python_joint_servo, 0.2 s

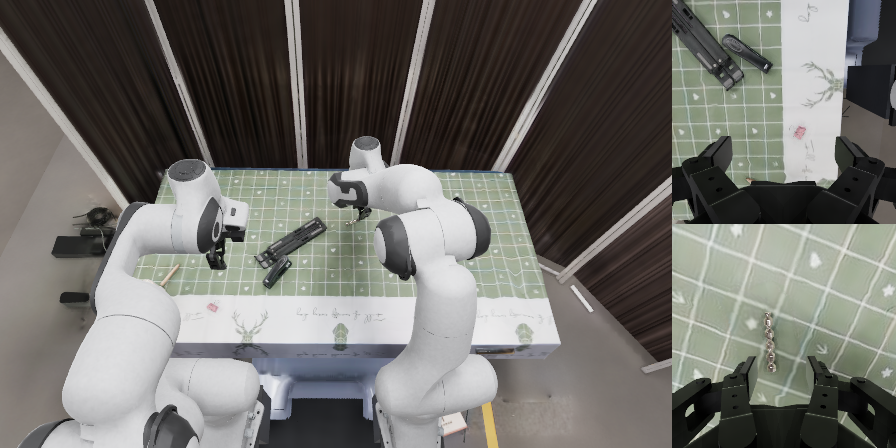R joints 7 27 5 -111 -3 138 38, 611 -129 96, -1 0 -100, -94 -34 1, 43. L joints -1 -41 0 -152 0 112 46, 334 243 316, 1 0 -100, -100 3 -1, 85. Camera -157 -23 1219, 54 -2 -84, -1 -100 2
right.servo_j([0.116, 0.479, 0.086, -1.932, -0.058, 2.405, 0.667])
right.gripper.move(0.043)
left.servo_j([-0.019, -0.717, 0.001, -2.661, 0.001, 1.955, 0.799])
left.gripper.move(0.085)

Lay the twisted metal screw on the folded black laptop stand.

right.servo_j([0.118, 0.512, 0.085, -1.910, -0.062, 2.416, 0.645])
right.gripper.move(0.042)
